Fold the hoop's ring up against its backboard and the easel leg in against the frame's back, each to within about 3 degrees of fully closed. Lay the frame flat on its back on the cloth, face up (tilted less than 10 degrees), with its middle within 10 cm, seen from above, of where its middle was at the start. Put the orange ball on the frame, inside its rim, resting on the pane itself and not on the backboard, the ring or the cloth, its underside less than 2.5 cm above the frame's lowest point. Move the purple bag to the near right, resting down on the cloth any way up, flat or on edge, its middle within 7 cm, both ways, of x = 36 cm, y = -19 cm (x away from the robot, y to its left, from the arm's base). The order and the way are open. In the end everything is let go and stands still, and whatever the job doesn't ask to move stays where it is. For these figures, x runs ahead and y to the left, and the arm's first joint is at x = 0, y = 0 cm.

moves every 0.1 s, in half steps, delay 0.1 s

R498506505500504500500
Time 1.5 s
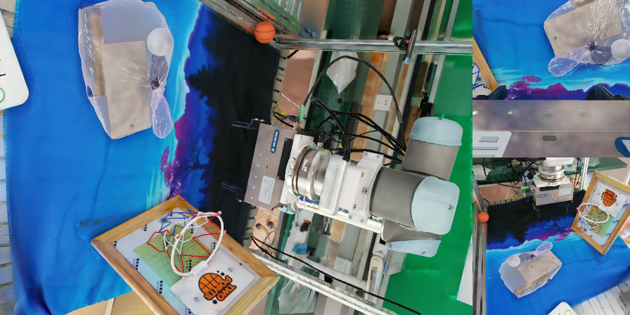C644 R627602196497600502471502404115

R493522520500516500500
R487546540498532501500
R484568559497546499500
R483586572497556499500
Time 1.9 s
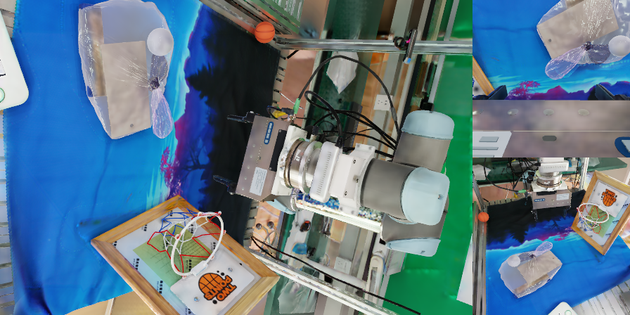C644 R625608202497600502456501410115

R486598580497564499500
R490604584497568499500
R495604582497568497500
R499598574497564497500
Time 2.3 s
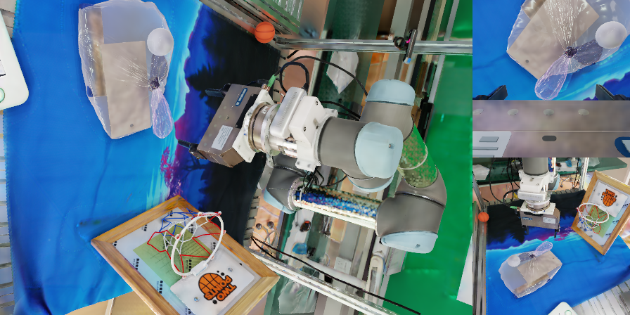C644 R623626217499600501423500436115

R505586563497556499500
R505568548498544501500
R504544531498528501500
R502520514499512498500
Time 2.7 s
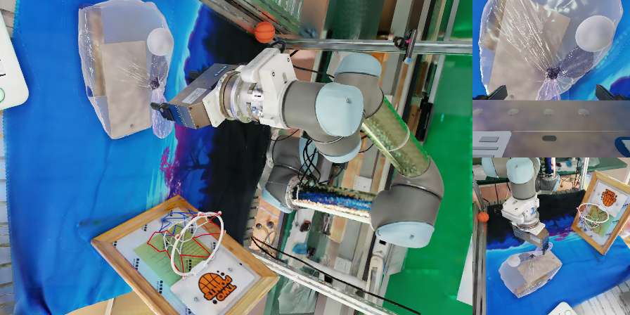C644 R624639226500600500408500461115

R500506504
hold
hold
hold
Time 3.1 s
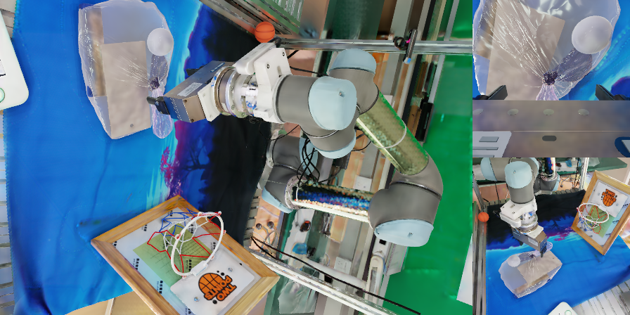C644 R624640227501600500407501462115

hold
R499510498501500502468
R499522498501500502468
R499530498499500503460
R497528499498500501465
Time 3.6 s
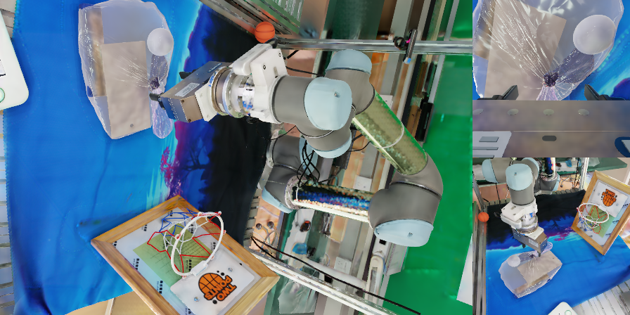C644 R624643226500600500407500462074

R499532498500500500477
R502532499500500500493
R502530499
R500524500
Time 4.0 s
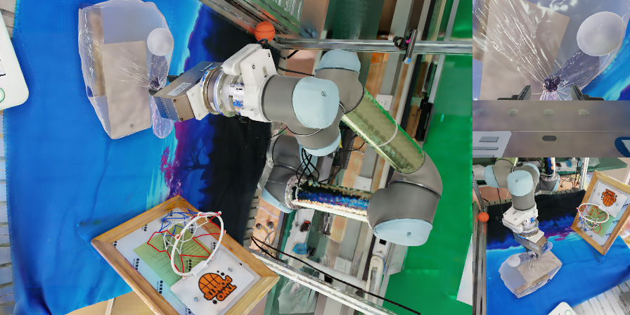C644 R624648226499600500407499462051

R501520502
R501516502
R503510501500500500460
R500506500500500500460
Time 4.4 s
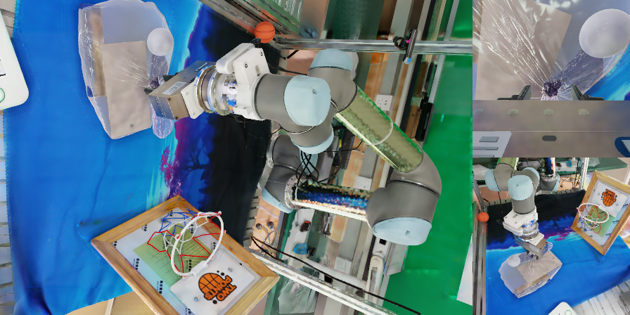C644 R624651226499600500407499462037

R502502499500500500462
R500500500500500500477
R501500502500500500479
R501500502500500500479
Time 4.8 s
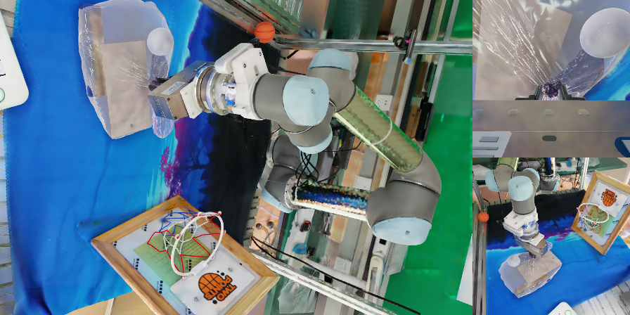C644 R624652226499600500408499462020

R500500500500500500480
R500482500
R500464500
R500450500
R500448500
R501466502
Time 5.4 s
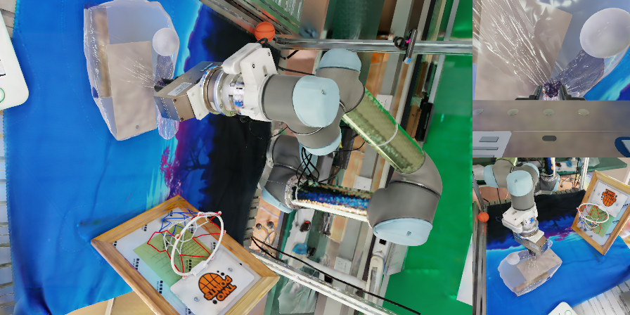C644 R624645226500600500408500462020

R499482503
R499496503
R498496501
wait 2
R517494504
R565486510
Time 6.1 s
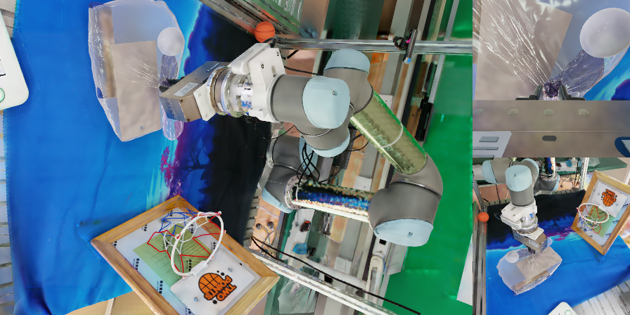C644 R626643227500600500408499462020

R632478514
R688476508
R720484492
R729500471
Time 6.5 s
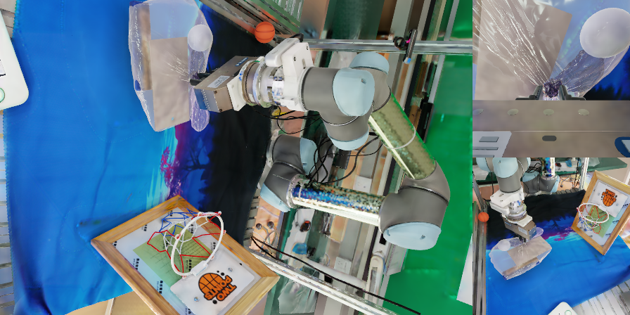C644 R654639228500600499408499462020

R715518453
R682530443
R639534444
R585526460
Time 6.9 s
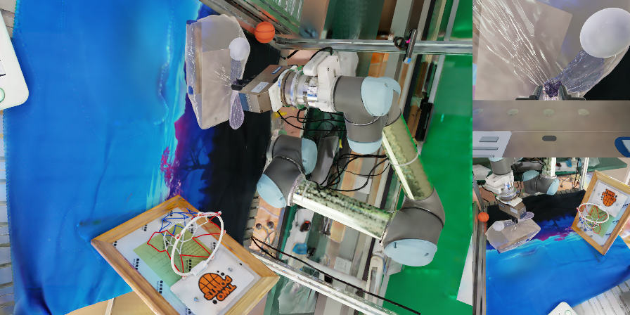C644 R688644218499600500408499462020

R538514482
R509504496
hold
hold
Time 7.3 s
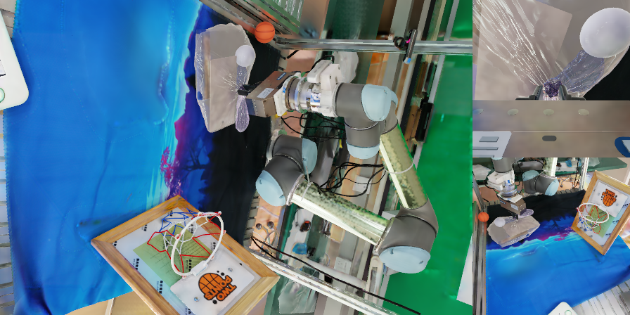C644 R693645216499600500408499462020

hold
R500512500
R500524500
R500534500
R500526500
R500520500
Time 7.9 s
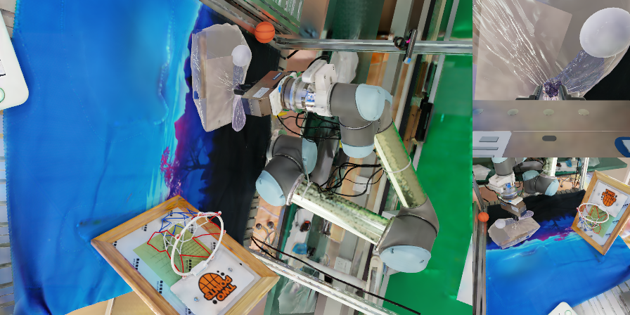C644 R693650216499600500408499462020

R500516500
R500512500500500500532
R500506500500500500532
R500502500500500500525
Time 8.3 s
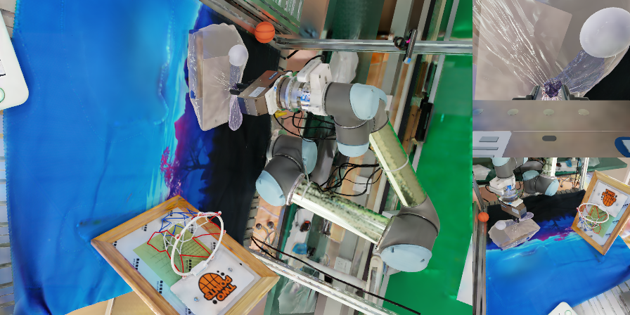C644 R693651216499600500408499462045

R500500500500500500506
hold
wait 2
R498464496
R496426495
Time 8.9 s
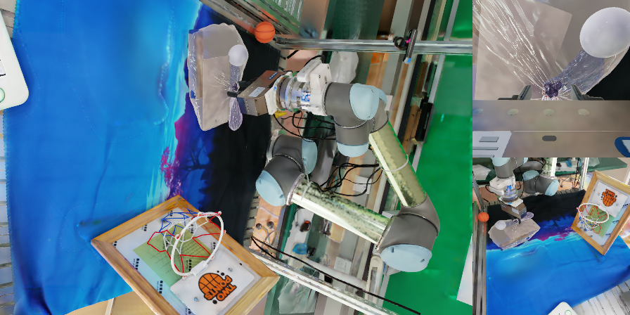C644 R693651216499600500408499462051

R475396478504488498500
R459398459506480500500
R442400440508472499500
R441402436509472501500
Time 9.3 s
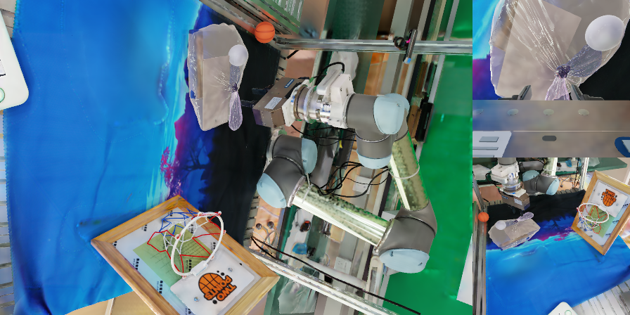C644 R687632210500600503412501453051

R436402436511470500505
R438402435511470500505
R436402436510470498500
R438402435510470498500
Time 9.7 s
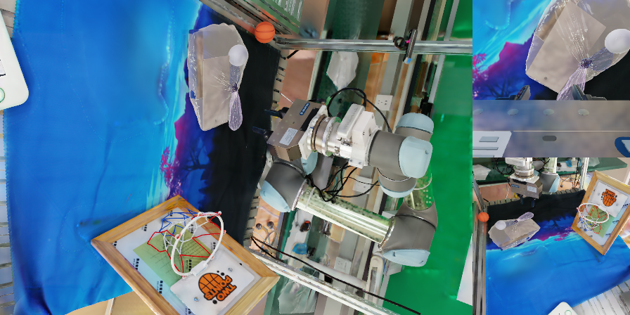C644 R676614198499600509422505437055

R436404436510470498500
R438404435511470500500
R438404435509470501505
R438404435509470501505
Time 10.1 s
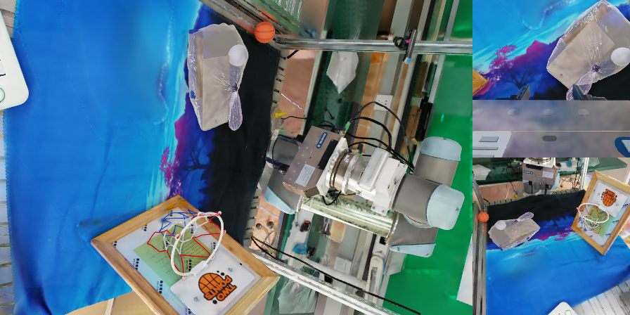C644 R664597186497599515435510424057

R436402436508470499500
R436404436510470498500
R438404435510472498500
R438404435511472500500
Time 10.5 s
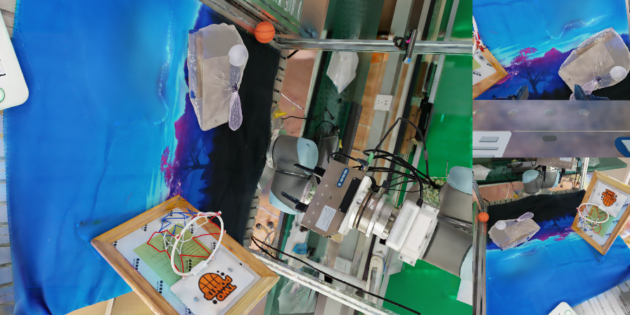C644 R653579175495598520451515414059

R461438458506482500500
R481474482502490499500
hold
hold
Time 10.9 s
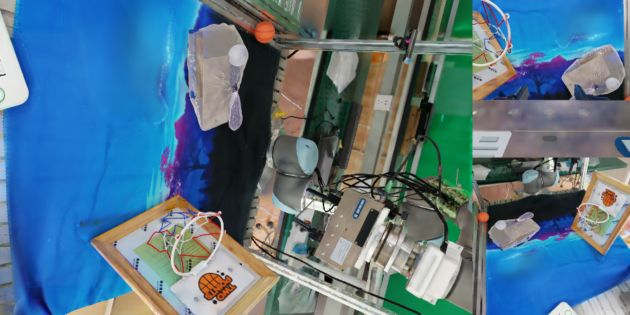C644 R648571169493597522458517411059

hold
hold
R491498493502498499500
R464490472502490495500
R428482437505480491500
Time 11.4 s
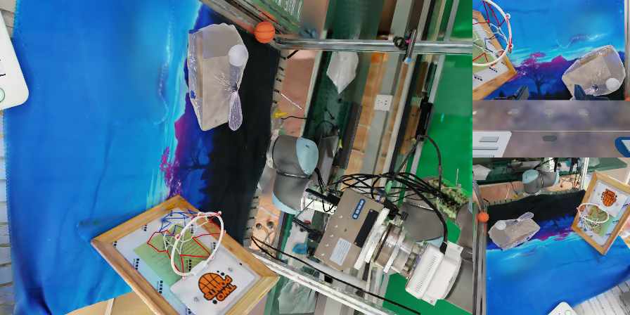C644 R646571168494597523460518410059

R396480398507468486500
R382488363511462485500
R382500337512458482500
R393512324513458484500
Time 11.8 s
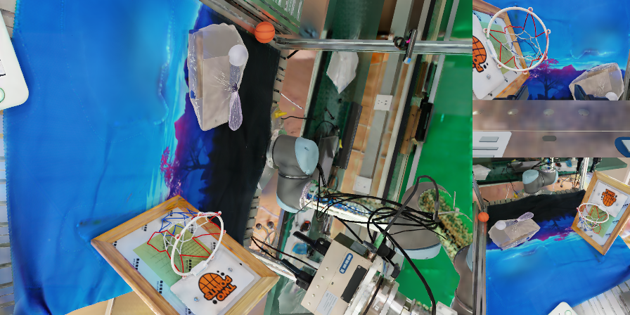C644 R624568142498596528486527405059

R414522326512462486500
R440524352511470489500
R466520399506480493500
R487510453503490497500
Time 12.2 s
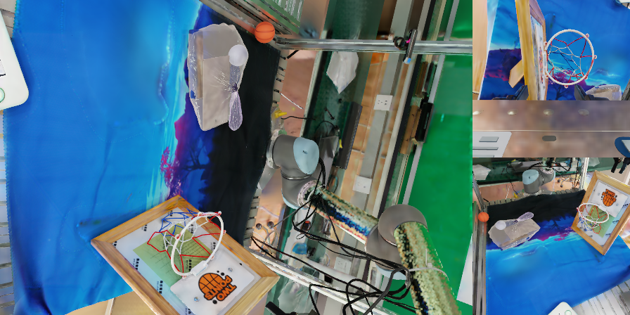C644 R613572118499594533504533406059

R497504488
hold
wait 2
R500512500
R500524500
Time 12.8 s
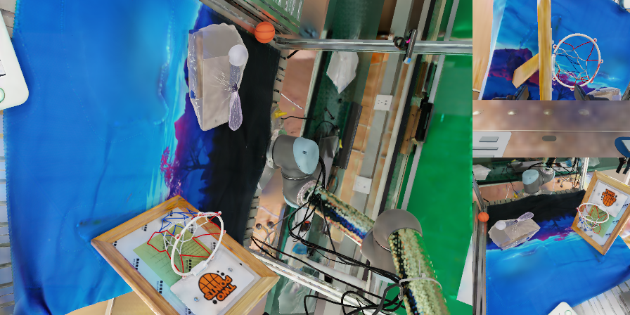C644 R613574117499594533505533406059

R500532500
R500530500
R503530501
R503518501
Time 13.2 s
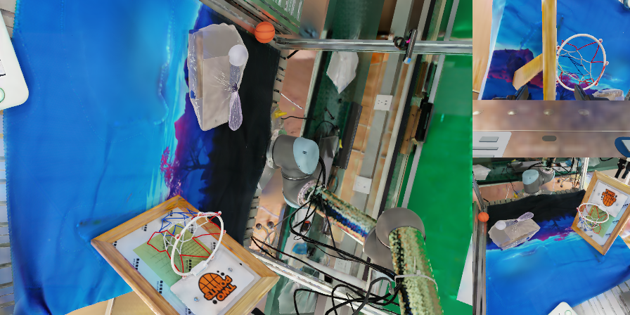C644 R613579117499594533505533406059

R502516504500500500486
R499520507500500500486
R500530511500500500492
R501528513
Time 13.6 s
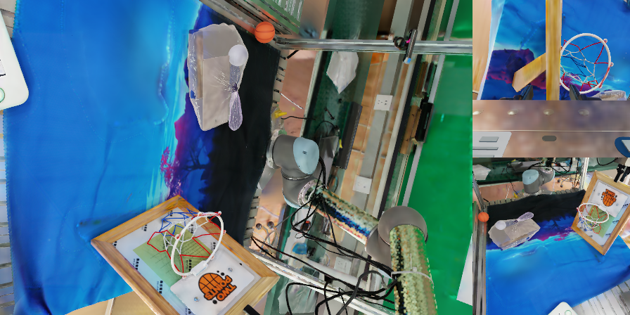C644 R613584118499594533505533406046

R502522510
R500520511
R499518509
R500518511
